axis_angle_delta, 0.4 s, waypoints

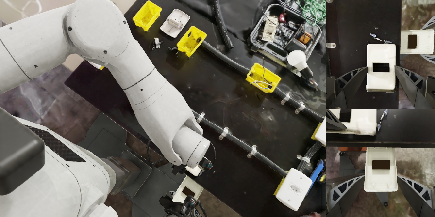R 70 -279 -17, 36 1 -93, 0 -100 -1, 73. L 206 -207 25, 1 -16 -99, -100 -1 -1, 72. Camera 134 -152 826, 20 14 -97, 58 -81 0

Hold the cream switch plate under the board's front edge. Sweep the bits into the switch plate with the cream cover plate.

right position: 0.1 0.0 0.0; rotation: 0.03 0.31 0.95 0.1; gripper: 5.6
left position: 2.1 -1.4 1.6; rotation: -0.99 -0.09 -0.10 5.9; gripper: 5.6
